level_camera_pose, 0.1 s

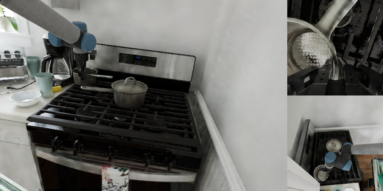R -323 359 954, -2 99 12, 11 12 -99, 8. Camera 506, 4 42 91, 99 -10 0
R419590489498599512511512401008

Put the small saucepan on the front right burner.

R419589489498599513511513402000
